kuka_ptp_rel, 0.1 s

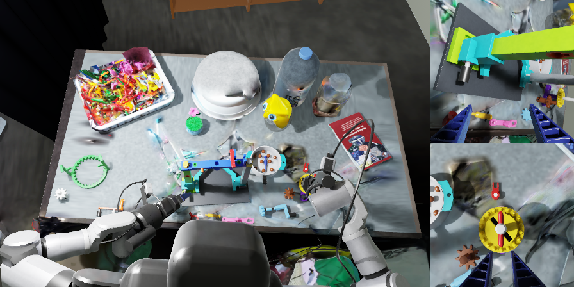R joints -15 -56 12 -109 -38 75 -49, 413 -377 168, 48 -11 -87, -21 -98 1, 22. L joints -26 64 -67 -120 -12 27 -51, 341 96 140, 61 -50 -61, 28 -58 76, 66. Camera 39 -12 1326, 40 0 -91, 5 -100 2

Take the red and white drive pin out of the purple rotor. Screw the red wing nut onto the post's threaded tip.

R: GRIP(20.9)
L: PTP_REL {A1 -2.03, A2 0.49, A3 -1.38, A4 0.84, A5 4.31, A6 -0.78, A7 -0.86}
L: GRIP(71.5)
